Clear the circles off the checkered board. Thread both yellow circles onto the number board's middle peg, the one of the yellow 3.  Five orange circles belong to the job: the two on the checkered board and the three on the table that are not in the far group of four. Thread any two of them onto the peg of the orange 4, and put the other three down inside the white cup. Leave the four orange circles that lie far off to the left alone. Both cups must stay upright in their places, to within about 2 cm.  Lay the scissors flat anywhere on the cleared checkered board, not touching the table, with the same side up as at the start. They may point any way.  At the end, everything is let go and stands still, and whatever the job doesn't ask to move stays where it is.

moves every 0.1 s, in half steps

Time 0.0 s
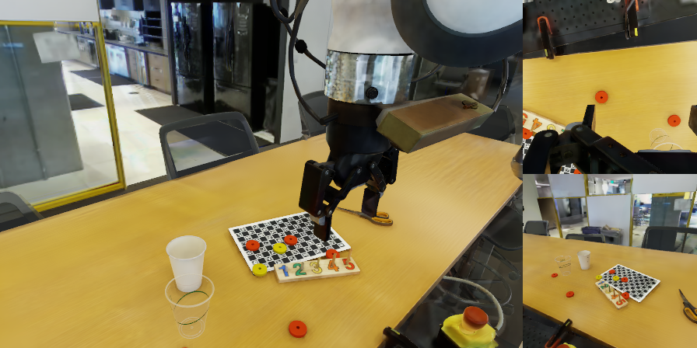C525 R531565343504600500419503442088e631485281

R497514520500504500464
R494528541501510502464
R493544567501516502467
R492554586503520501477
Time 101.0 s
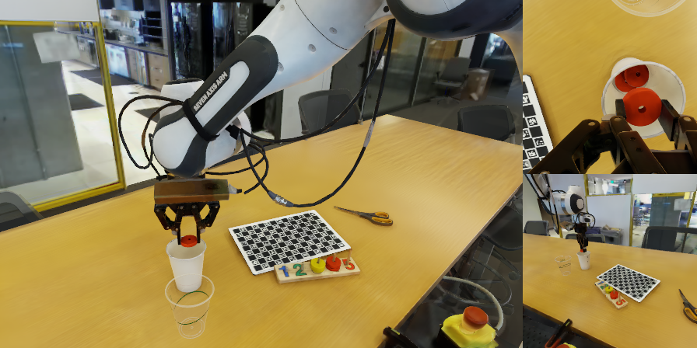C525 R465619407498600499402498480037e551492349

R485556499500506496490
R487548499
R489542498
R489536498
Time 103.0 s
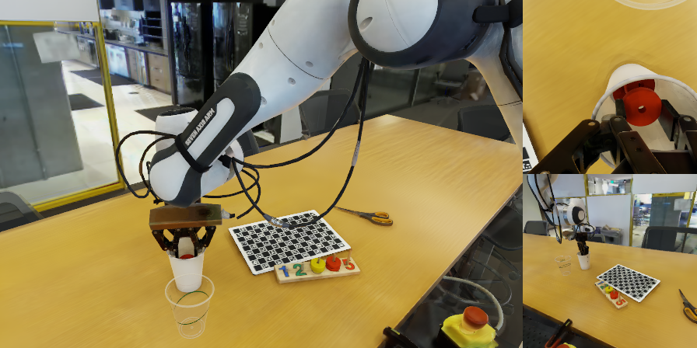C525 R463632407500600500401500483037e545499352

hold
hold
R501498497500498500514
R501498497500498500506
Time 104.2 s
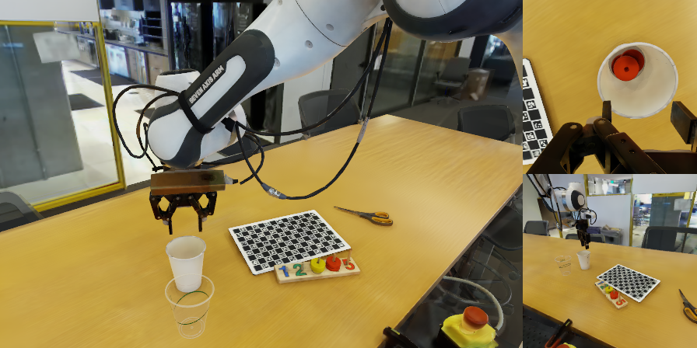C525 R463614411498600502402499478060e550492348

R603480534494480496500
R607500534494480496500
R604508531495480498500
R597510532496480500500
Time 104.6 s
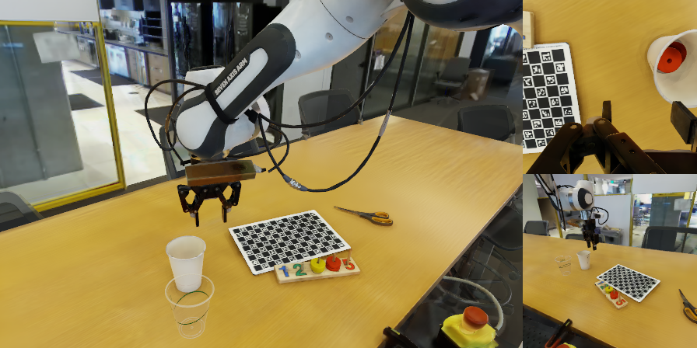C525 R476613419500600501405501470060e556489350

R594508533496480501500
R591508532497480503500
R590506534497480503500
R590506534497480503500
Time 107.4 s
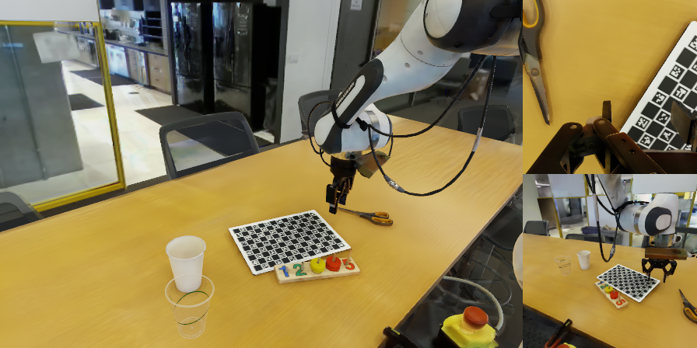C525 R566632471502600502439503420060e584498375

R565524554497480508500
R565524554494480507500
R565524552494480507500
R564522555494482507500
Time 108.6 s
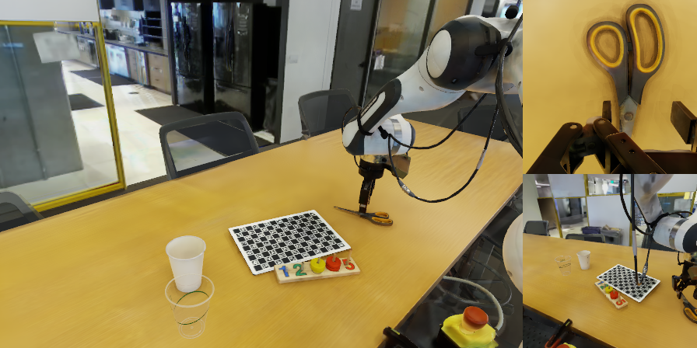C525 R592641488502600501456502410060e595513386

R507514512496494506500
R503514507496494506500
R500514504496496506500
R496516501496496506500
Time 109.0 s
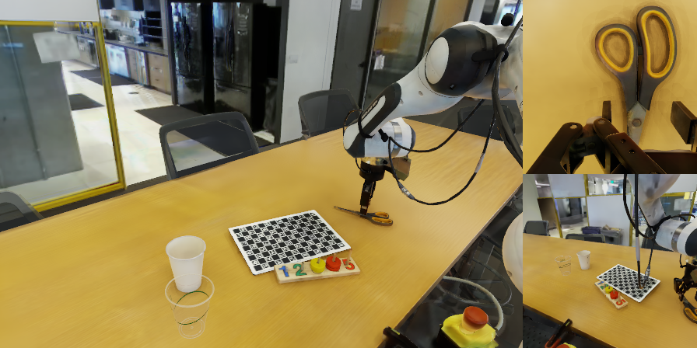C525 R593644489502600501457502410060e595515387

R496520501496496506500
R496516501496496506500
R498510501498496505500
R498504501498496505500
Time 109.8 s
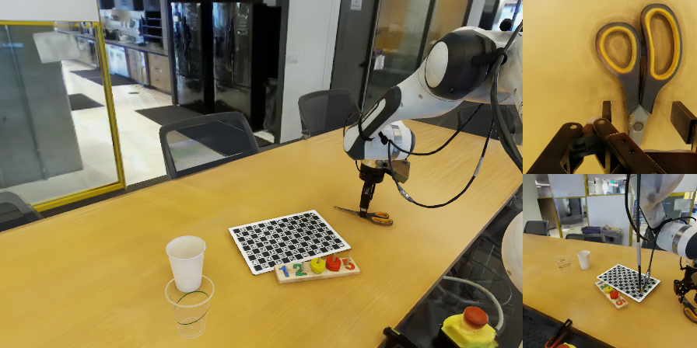C525 R593646490501600501458501409060e596517388

hold
R497502497
R495500498
R495500498
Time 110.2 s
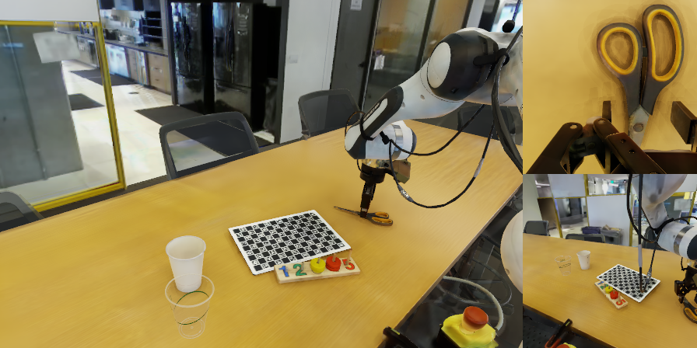C525 R593646490499600500459500409060e597517388

R496500500
R499500498
hold
hold
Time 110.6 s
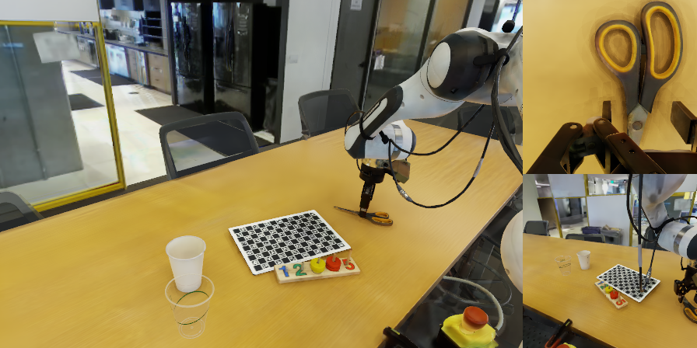C525 R593646490498600500458499409060e597517388

R501510497499504498500
R503522497499506498500
R503522497499506498500
R504518499501506497500
R503510503501506497500
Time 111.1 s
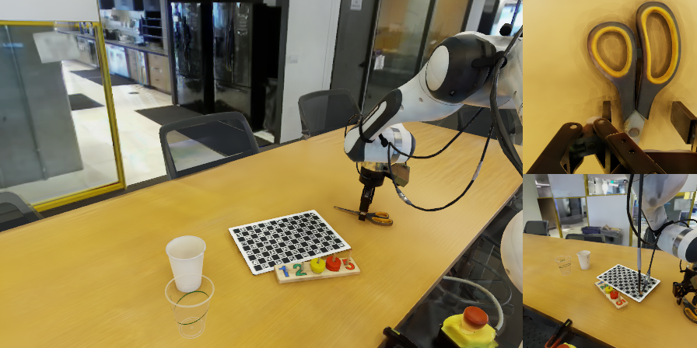C525 R593649488498600499458498409060e597519389

R505504507503506497500
R505500507503506497500
R505500507503506497500
R505502507503504497500
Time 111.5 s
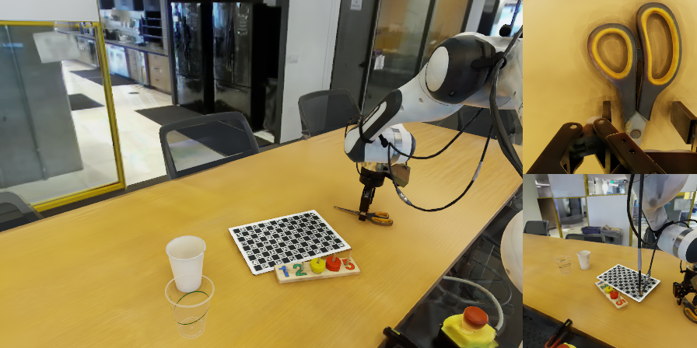C525 R593649489498600499456498410060e597519389

R502502506
R500502504503502497460
R499502503502500499460
R500502500502500499460
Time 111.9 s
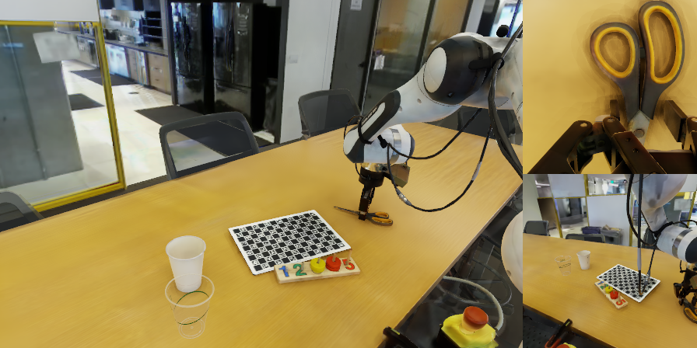C525 R593649489499600500455499410045e597519389

R502502499500500500460
R503502497500500500460
R503502497500500500460
R498478494500498500460
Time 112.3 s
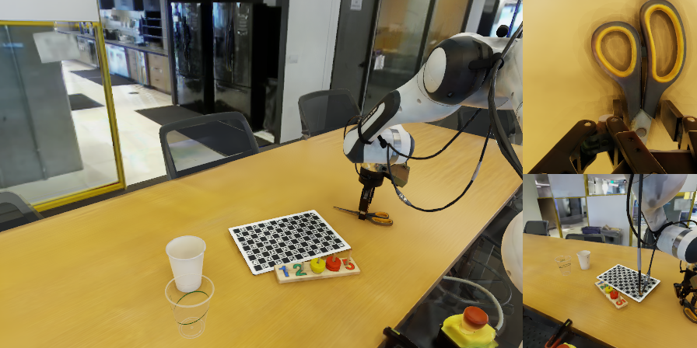C525 R593649490499600500455500410042e597519389

R495454493500496500490
R474438482500490500490
R453422471502484499490
R431424453500480500490
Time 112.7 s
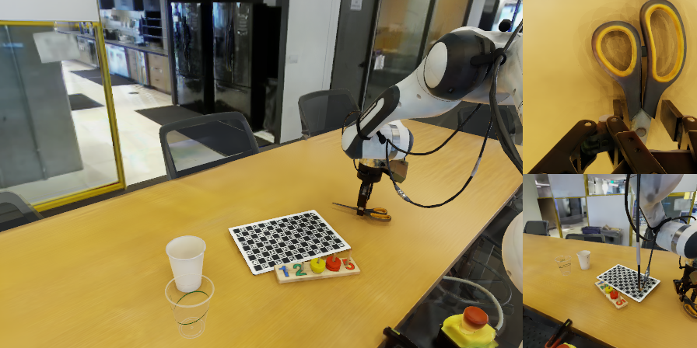C525 R590644490499600502457501410042e595516388

R417432439500476500490
R418442435500474500490
R419452432502474499490
R421460432502474499490
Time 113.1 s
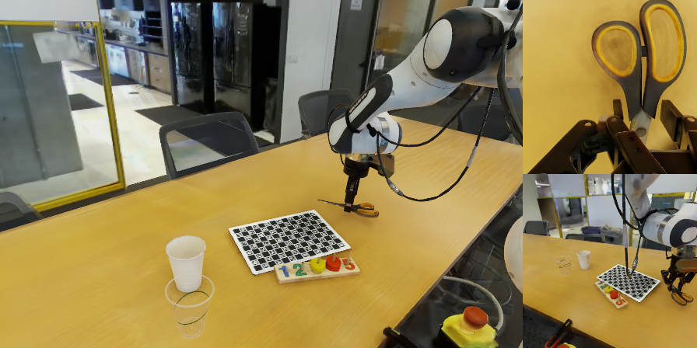C525 R576639484498600502466502406042e591509384

R423464433501474497490
R421466434501474497490
R420468436502474499490
R423468439502476499490
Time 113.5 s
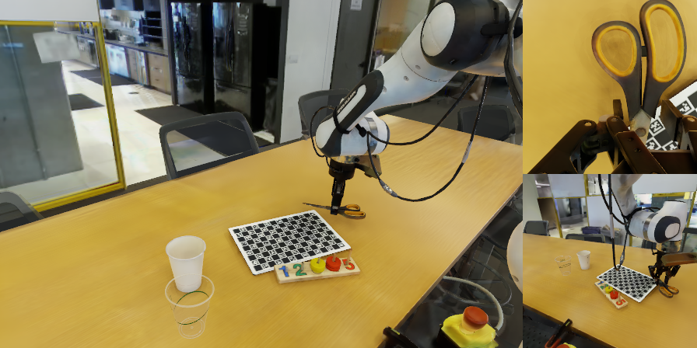C525 R563637477498600503475502403042e587504381

R423472439504476499490
R423474439504474499490
R423476439504476499490
R422480440503476497490
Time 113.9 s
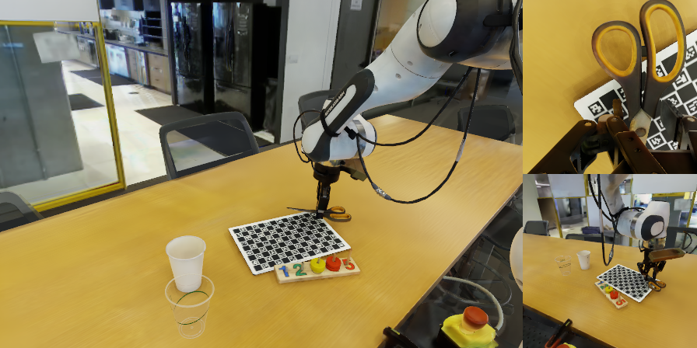C525 R552637471498600504484504401042e583502378

R422484442503476497490
R424488445503478497490
R450486459502484499490
R459494466502486499490
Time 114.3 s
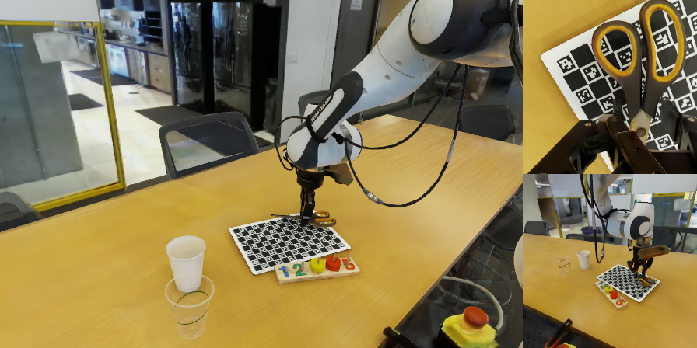C525 R539638464497600505495504400042e579501376

R470500471502488499490
R470504473504488499490
R472504476502488499490
R478510483502492499490
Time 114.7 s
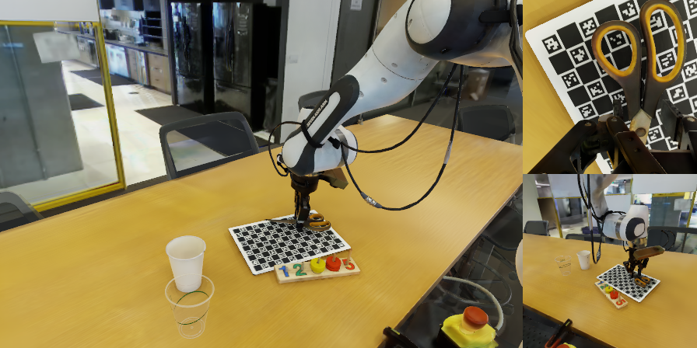C525 R534640461497600505500505400042e577501376

R486512490502494499490
R492516495
R494516496
R495516498
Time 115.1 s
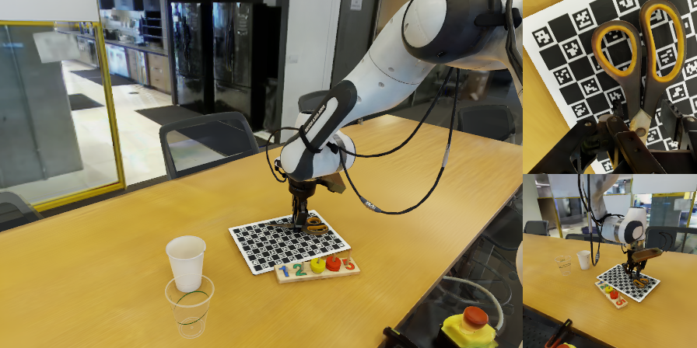C525 R533643460497600505501505400042e576502377

R493514498501496497490
R494514500
R493508503
R495502504
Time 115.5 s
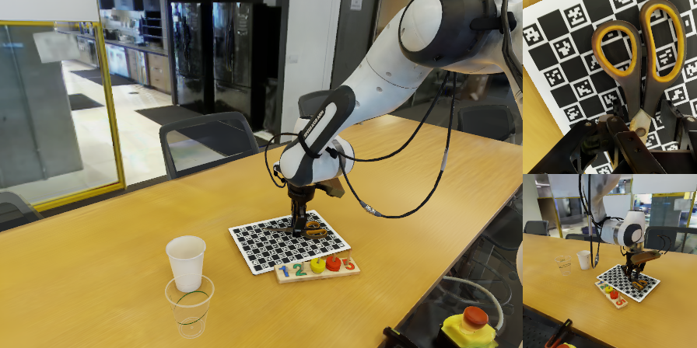C525 R533645459497600505502505400042e576504378

R497496508
R498496507
R498496507
R498496507
R498496507
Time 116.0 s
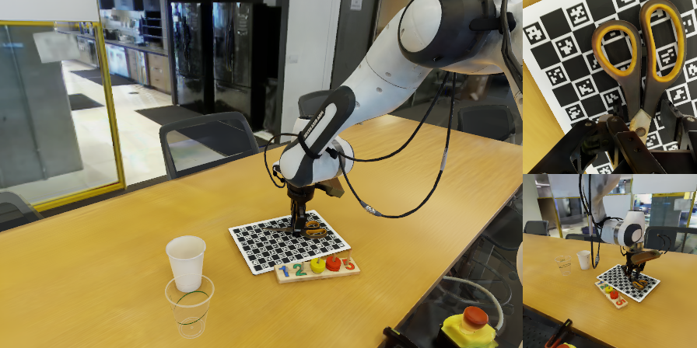C525 R533645460498600506502506400042e576504378

R498496505
hold
hold
hold
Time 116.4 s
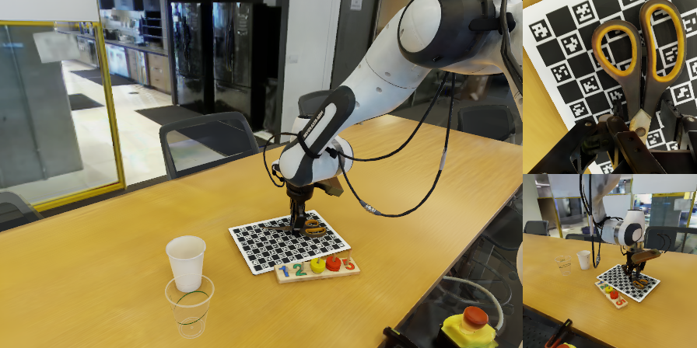C525 R532645461498600506503506400042e576504378

hold
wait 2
R501500497498500501521
R501500497498500501521
R501500497498500501521
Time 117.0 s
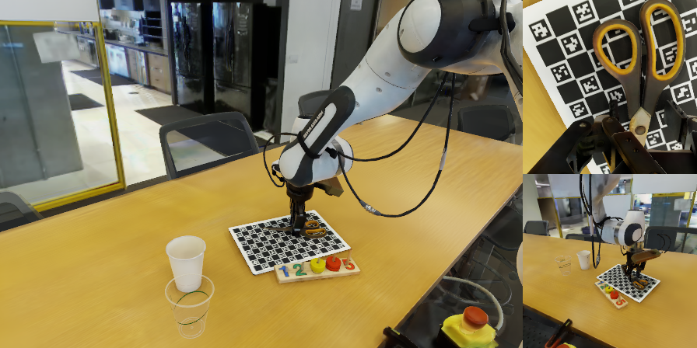C525 R532645461498600506503506400048e576504378

R501500497498500501514
R500478496
R500454496
R504416488500500500525
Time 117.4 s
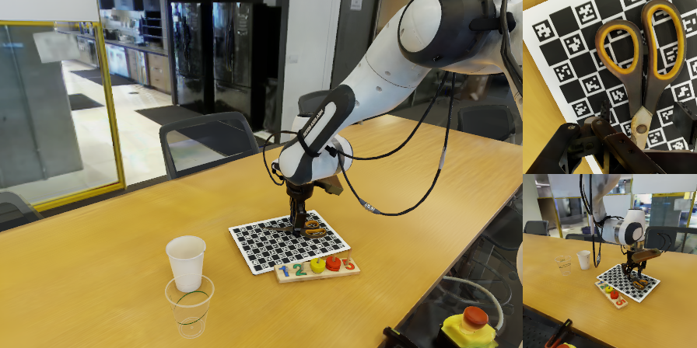C525 R532643461498600506503506400064e576503377

R507382478500500500525
R515360460499500503523
R522354440499500503513
R526380434
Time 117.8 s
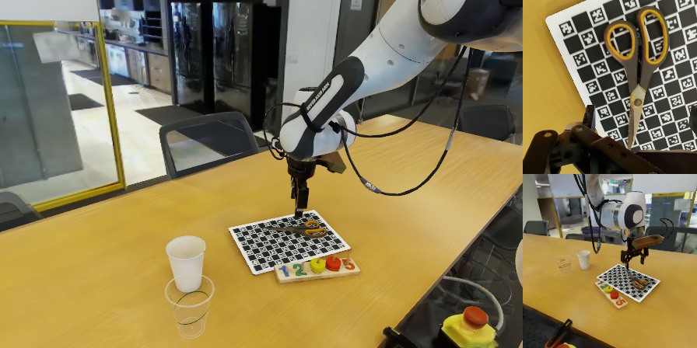C525 R533626461499600507502507400088e578494370

R525412435
R518450446
R512476459
R508492469495498504500
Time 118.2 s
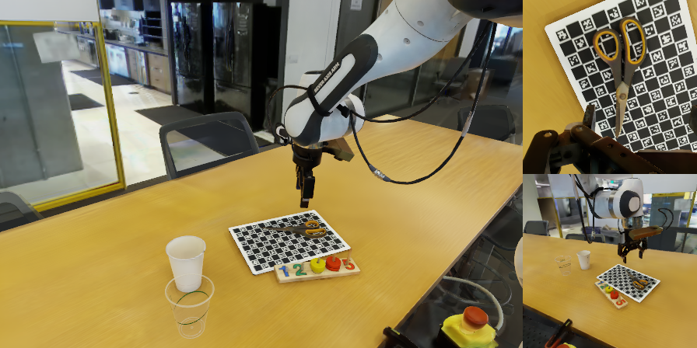C525 R535618456500600507502507400088e580488363

R505496474495498504500
R505494479498496505500
R501492480498496505500
R503492484
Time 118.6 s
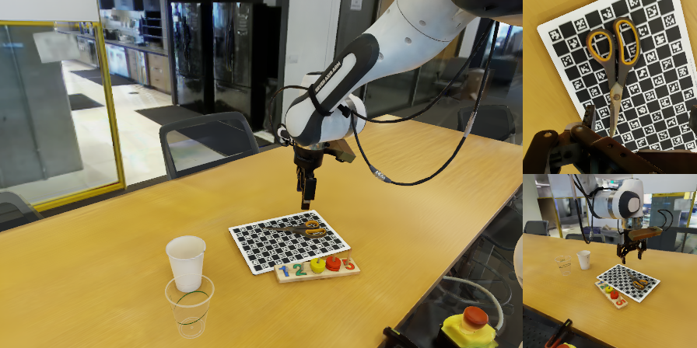C525 R535618455499600506502506400088e581487363

R503490490
R502492495
R499496498
hold
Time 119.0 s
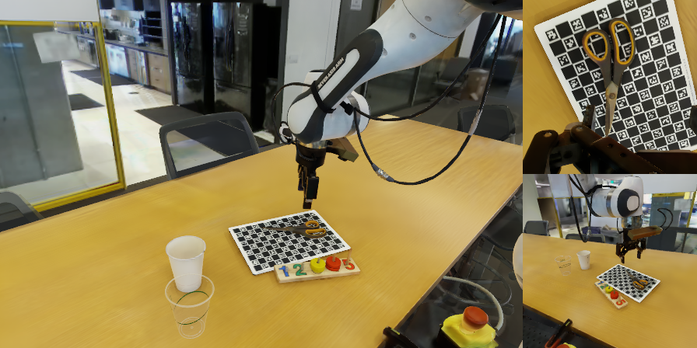C525 R536617453498600505503505400088e582486362

R497504503
R498504505
R498504505
R498504505
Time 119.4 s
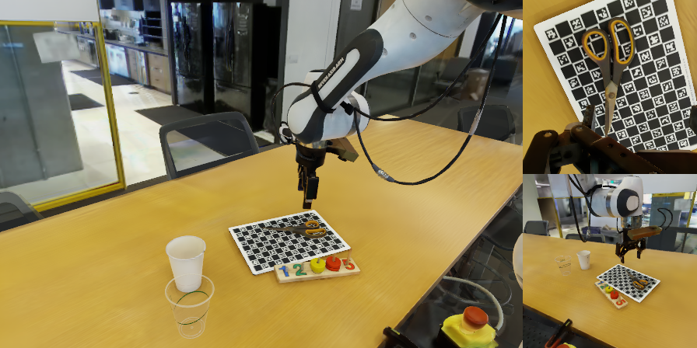C525 R536617453498600506503506400088e582486361

R498504505
R500504504
R499504503
R499504503
R499504503
R499504503
R499504503
R499504503
hold
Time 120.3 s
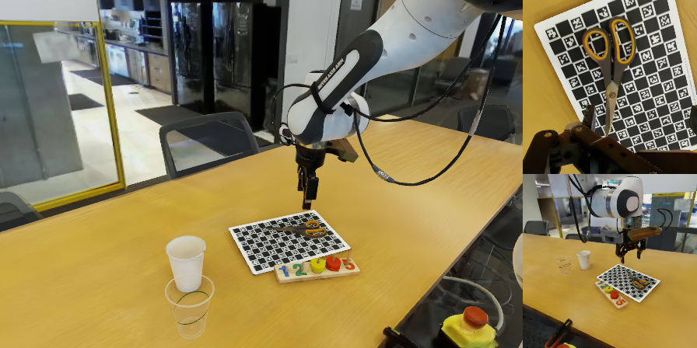C525 R535617453497600506503506400088e582486362

hold
hold
hold
R500498504
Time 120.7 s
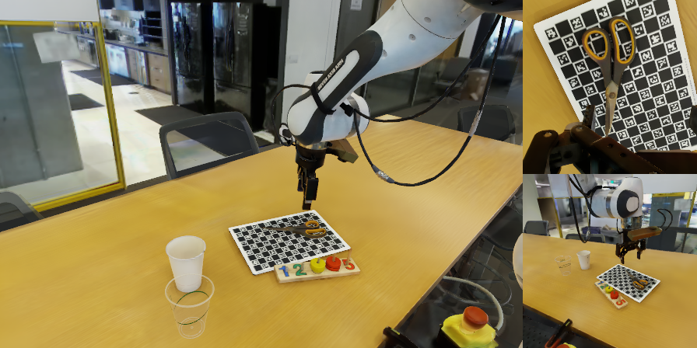C525 R535617453497600506503506400088e582486362

hold
hold
hold
hold
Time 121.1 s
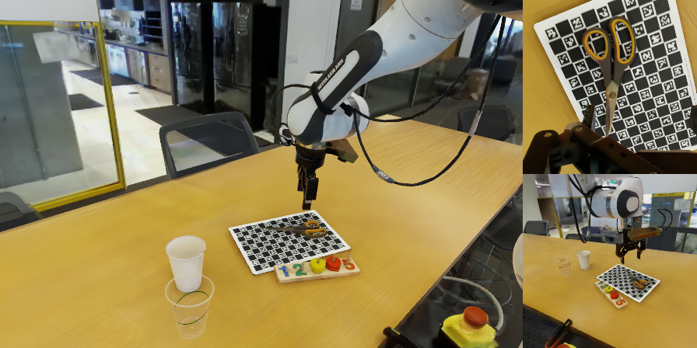C525 R535617453497600506503506400088e582486362

done
